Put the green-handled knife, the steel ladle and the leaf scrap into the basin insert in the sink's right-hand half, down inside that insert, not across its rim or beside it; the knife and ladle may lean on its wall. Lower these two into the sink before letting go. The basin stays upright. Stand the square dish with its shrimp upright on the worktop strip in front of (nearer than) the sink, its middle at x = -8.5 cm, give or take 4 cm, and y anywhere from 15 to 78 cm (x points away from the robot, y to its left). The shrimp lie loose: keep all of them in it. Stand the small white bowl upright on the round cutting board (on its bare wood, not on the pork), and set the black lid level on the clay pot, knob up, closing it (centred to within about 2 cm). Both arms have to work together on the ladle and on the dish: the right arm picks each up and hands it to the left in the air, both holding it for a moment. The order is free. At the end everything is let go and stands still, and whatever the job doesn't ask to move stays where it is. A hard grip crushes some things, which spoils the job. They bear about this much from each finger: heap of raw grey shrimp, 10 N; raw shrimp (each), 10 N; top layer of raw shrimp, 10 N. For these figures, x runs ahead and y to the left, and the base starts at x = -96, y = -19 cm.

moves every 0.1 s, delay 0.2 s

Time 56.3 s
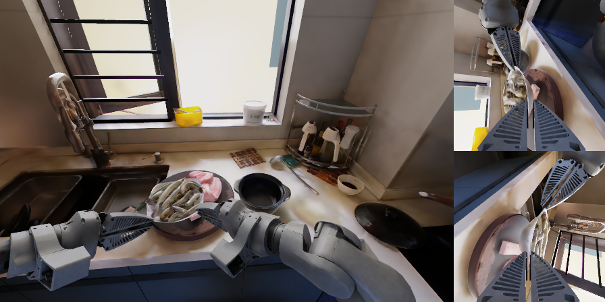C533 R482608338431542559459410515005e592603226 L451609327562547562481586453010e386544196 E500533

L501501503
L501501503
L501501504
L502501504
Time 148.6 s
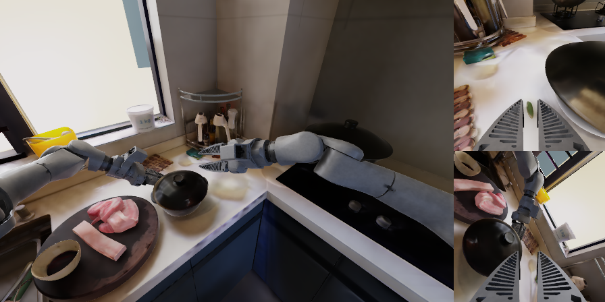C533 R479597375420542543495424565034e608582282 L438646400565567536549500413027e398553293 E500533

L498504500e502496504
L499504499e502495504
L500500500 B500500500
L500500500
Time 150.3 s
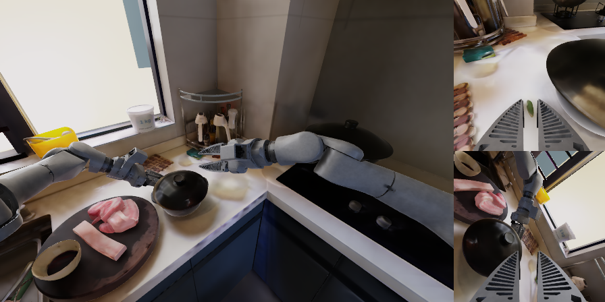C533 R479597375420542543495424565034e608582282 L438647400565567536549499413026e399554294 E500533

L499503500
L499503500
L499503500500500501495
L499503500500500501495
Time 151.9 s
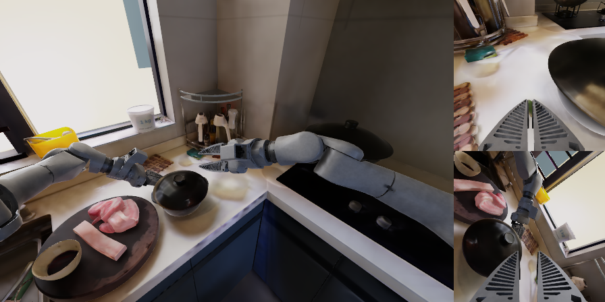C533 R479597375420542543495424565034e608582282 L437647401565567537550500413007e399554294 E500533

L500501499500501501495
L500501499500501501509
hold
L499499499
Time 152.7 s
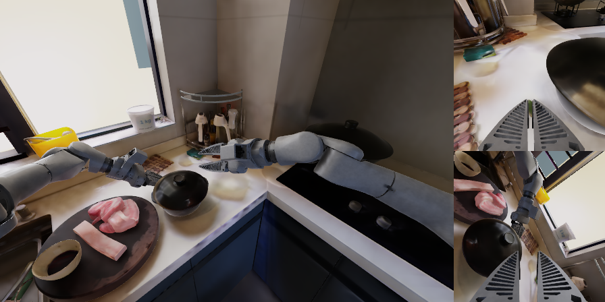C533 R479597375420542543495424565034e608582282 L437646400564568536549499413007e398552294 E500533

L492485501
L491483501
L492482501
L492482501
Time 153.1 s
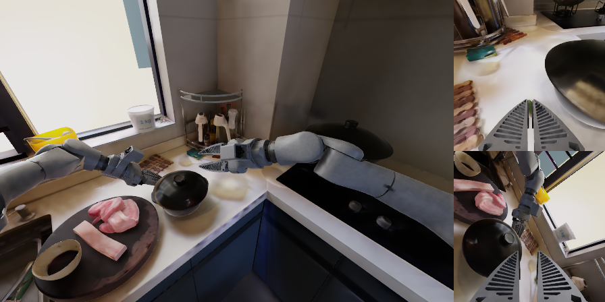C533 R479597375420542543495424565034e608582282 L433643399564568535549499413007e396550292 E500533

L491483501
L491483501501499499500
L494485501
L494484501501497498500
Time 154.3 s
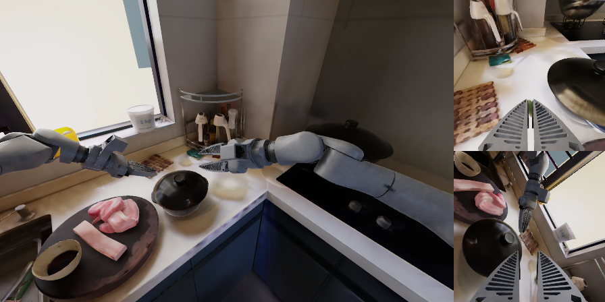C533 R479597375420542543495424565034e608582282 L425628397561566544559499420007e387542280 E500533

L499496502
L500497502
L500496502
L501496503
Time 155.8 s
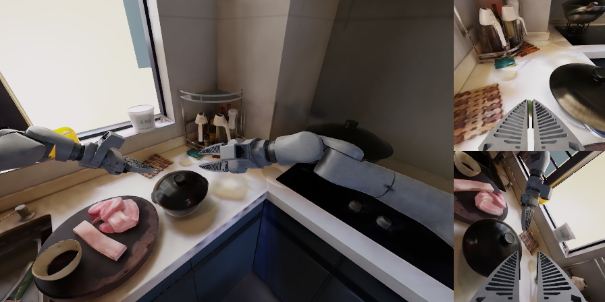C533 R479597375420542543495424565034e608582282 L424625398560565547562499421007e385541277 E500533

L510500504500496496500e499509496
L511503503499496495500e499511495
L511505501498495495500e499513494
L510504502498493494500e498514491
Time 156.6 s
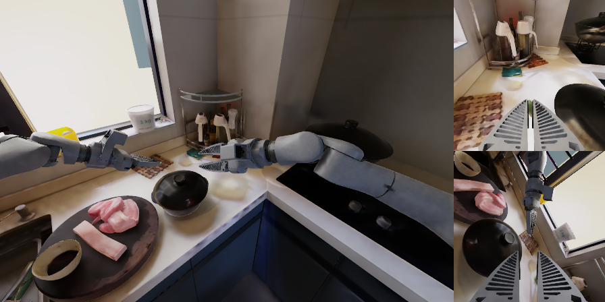C533 R479597375420542543495424565034e608582282 L429619404560555558574491433007e384548271 E500533

L495508492496490494500e496516480
L492511486495490494500e496516477
L487512484494490495500e496515476
L483514480494490496500e496513474
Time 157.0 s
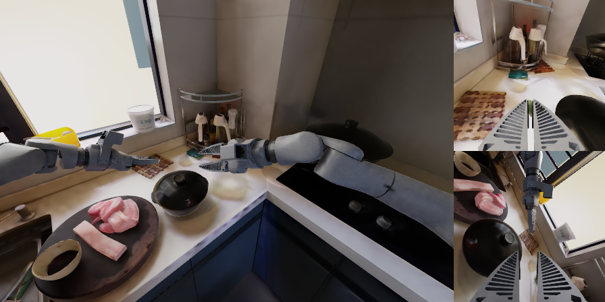C533 R479597375420542543495424565034e608582282 L426617403556551565581482445007e382553263 E500533

L479514477493489497500e496511471
L475514474493489498500e496510470
L472514471493489499500e496508468
L469515467493490500500e497505468
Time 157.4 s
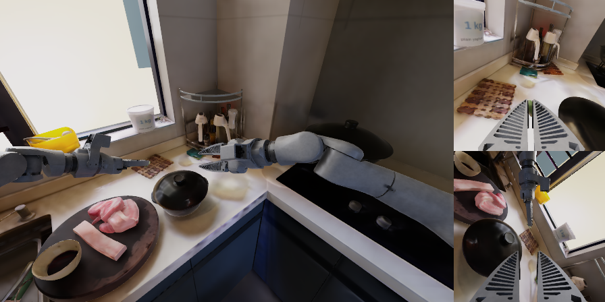C533 R479597375420542543495424565034e608582282 L415617397547553571588476460007e381557253 E500533

L467514464492490501500e497502468
L466513463492490502500e497500468
L465512462493491503500e498498469
L465511461493492503500e498496470
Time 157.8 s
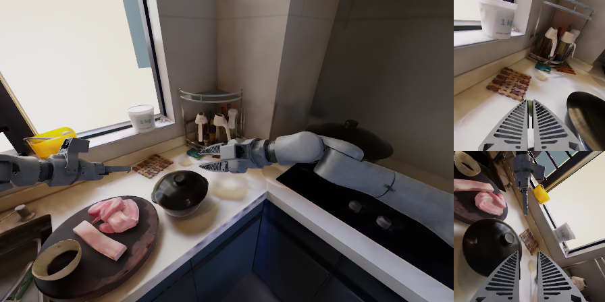C533 R479597375420542543495424565034e608582282 L401617386535558573594474476007e379558240 E500533

L467510461493492504500e499494472
L469507462493493504500e499493474
L471506463493494504500e500492476
L473504466494494505500e500492479
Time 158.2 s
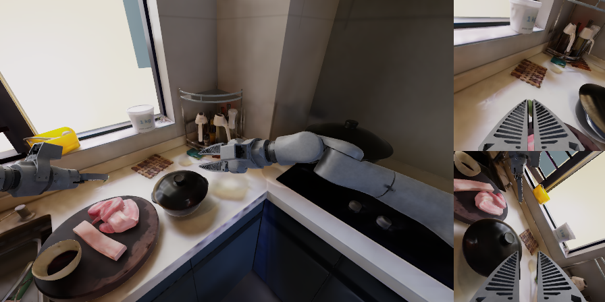C533 R479597375420542543495424565034e608582282 L386617372523565573597478489007e379556229 E500533

L477504470495495505500e500492481
L481503474495496504500e500492485
L485503478496497503500e500493489
L490501484497498503500e500495492
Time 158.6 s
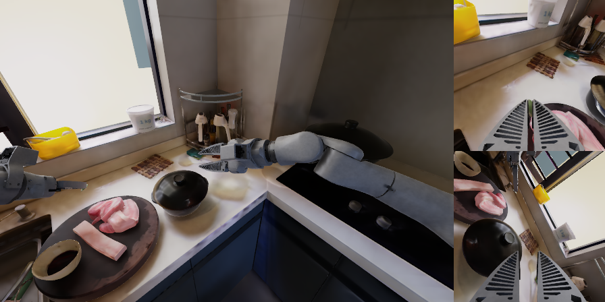C533 R479597375420542543495424565034e608582282 L375616361513570570599484498007e379553221 E500533

L495503490e500497495
L498502496e500499499
hold
hold
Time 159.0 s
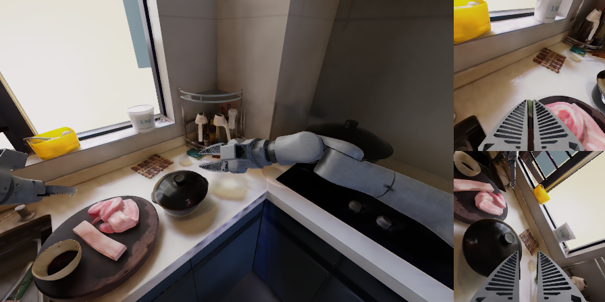C533 R479597375420542543495424565034e608582282 L373616357510573568599486500007e379552218 E500533

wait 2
L483512496499497502500e501502497
L441544481497488509500e504509487
L396580454495479517500e508516475
L373598420492475523500e513518464
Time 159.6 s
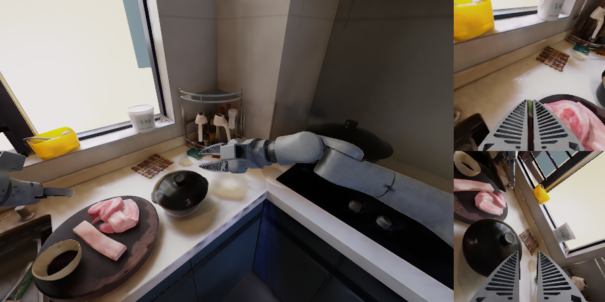C533 R479597375420542543495424565034e608582282 L362623355501574567599492507007e380553216 E500533

L424562440494484514500e509510476
L434551430493487515500e510507475
L427547418493487520500e512507472
L445542422493490515500e511505475
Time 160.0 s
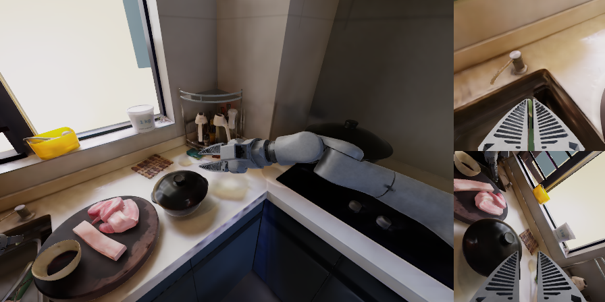C533 R479597375420542543495424565034e608582282 L324650329464575556593520532007e384558206 E500533

L478517463497496506500e505501488
L494504491
hold
hold
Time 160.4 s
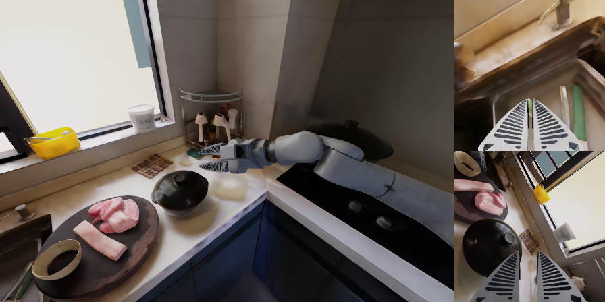C533 R479597375420542543495424565034e608582282 L311660309451573548586534538007e386559200 E500533

hold
hold
hold
hold
hold
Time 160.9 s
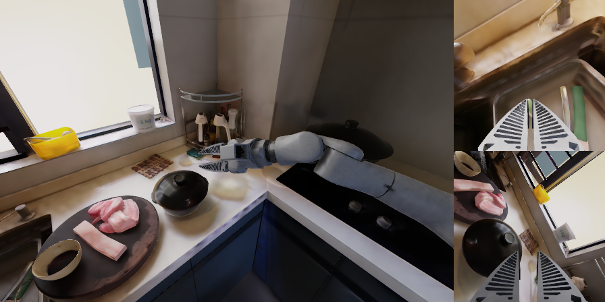C533 R479597375420542543495424565034e608582282 L310661310450572548586534538007e386559200 E500533

L500506500
L501512500
L500513501
L499512502
L500513502
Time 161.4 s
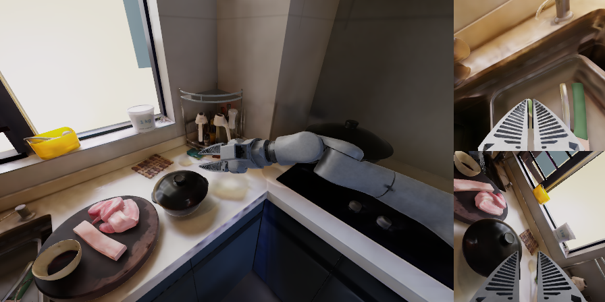C533 R479597375420542543495424565034e608582282 L311665309450573547586534537007e386561201 E500533

L500513503
L500513503
L500510503
L500509503
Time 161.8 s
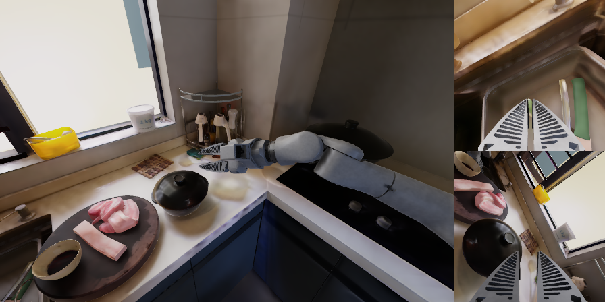C533 R479597375420542543495424565034e608582282 L311671309450573547586535537007e387563203 E500533

L500511502
L500511502
L501510503
L501507503
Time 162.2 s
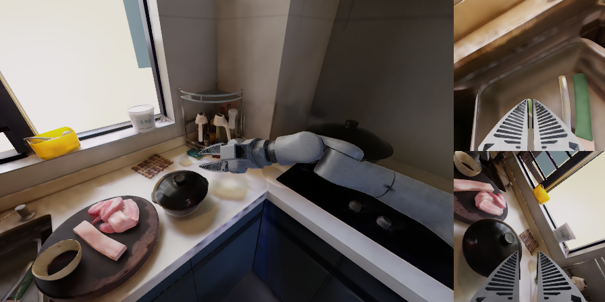C533 R479597375420542543495424565034e608582282 L311675309450573547586535538007e387565205 E500533

L501506503
L501505502
L501506502
L501503502
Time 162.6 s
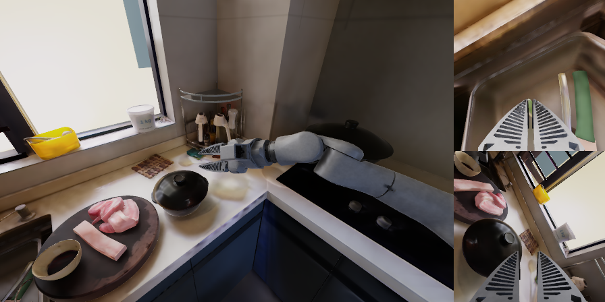C533 R479597375420542543495424565034e608582282 L311678309450572547586535538007e387567206 E500533

L501501502
L500500502500500499520
L500500502500500499520
L501499502500500500513
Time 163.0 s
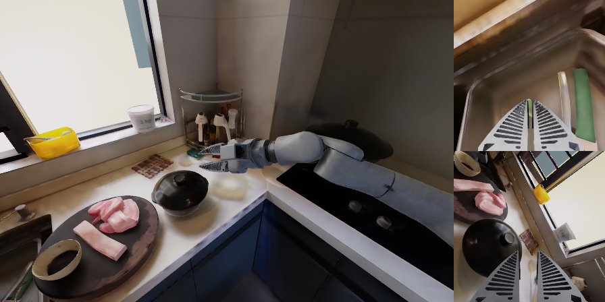C533 R479597375420542543495424565034e608582282 L311679309450573547586535538013e387567206 E500533

hold
hold
hold
hold
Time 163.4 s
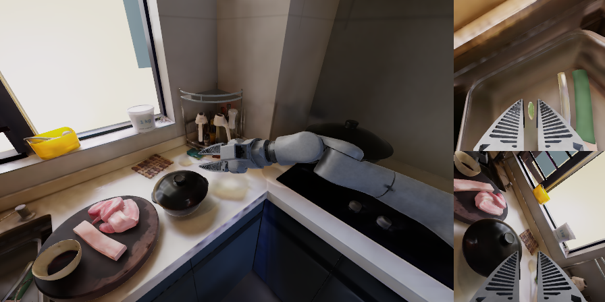C533 R479597375420542543495424565034e608582282 L311679309450573547586535538025e387567206 E500533

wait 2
L500494500
L500488500
L500487498
L501488497
L501487498
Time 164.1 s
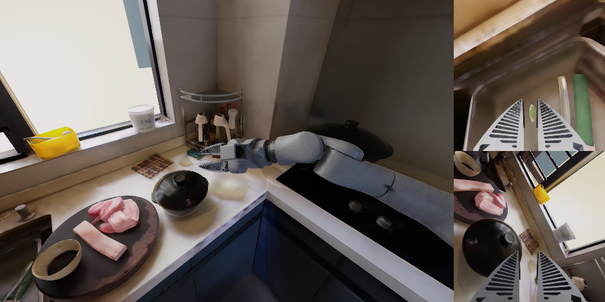C533 R479597375420542543495424565034e608582282 L311675310450572548586534538025e387566205 E500533

L501487498
L501487498
L501492498
L501492498
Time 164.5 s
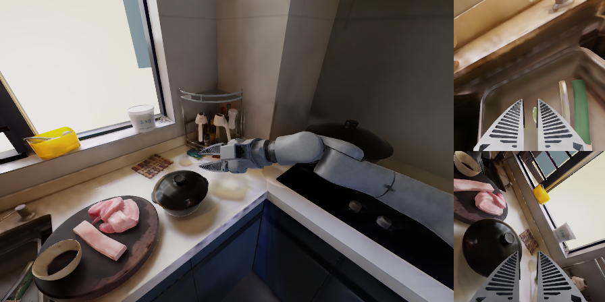C533 R479597375420542543495424565034e608582282 L311669310450572548586534538025e387563203 E500533

L500489498
L500486499
L501490498
L501489498500500500515
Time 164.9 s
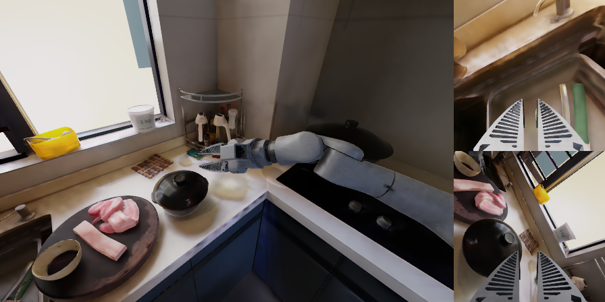C533 R479597375420542543495424565034e608582282 L310664310450572548586534538025e387561201 E500533

L501488498500500500515
L501488498499500500509
L501488498
L501487499
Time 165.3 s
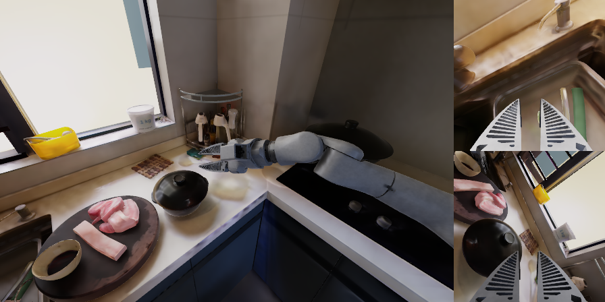C533 R479597375420542543495424565034e608582282 L311659310450572548586534538038e386559200 E500533

L501487499
L501487498
L501491498
L501492498
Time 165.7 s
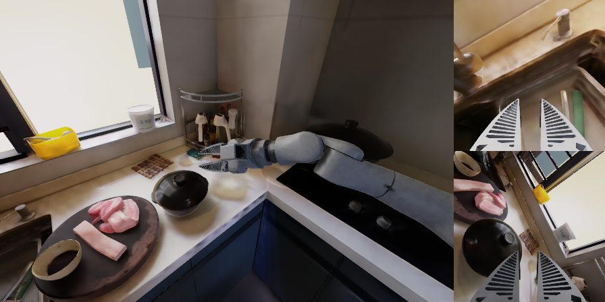C533 R479597375420542543495424565034e608582282 L311652310450572548586535538038e386557199 E500533

L501490498
L501487499
L501490498
L501496498
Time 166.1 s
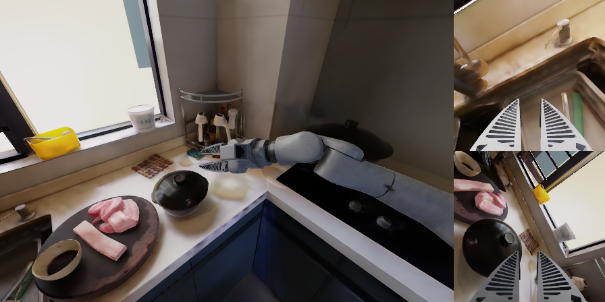C533 R479597375420542543495424565034e608582282 L311648310450572548586535538038e386555197 E500533

L502501499
L502502499
hold
hold
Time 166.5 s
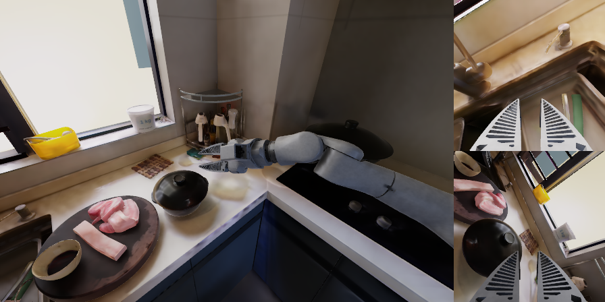C533 R479597375420542543495424565034e608582282 L311646310450572547586535538038e386554197 E500533

hold
hold
hold
hold
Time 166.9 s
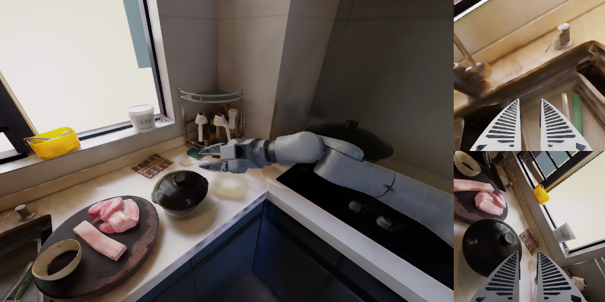C533 R479597375420542543495424565034e608582282 L311646310450572547586535538038e386554197 E500533

hold
hold
hold
hold
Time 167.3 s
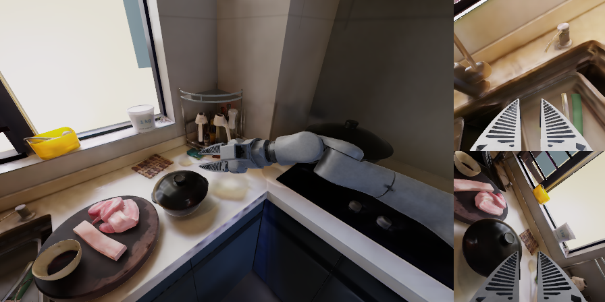C533 R479597375420542543495424565034e608582282 L311646309450572547586535538038e386554197 E500533

hold
hold
hold
hold
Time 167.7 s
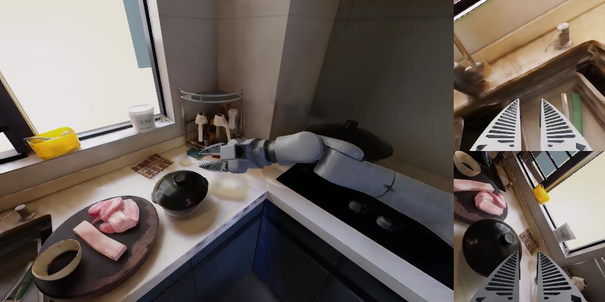C533 R479597375420542543495424565034e608582282 L311646309450572547586535538038e386554197 E500533

done
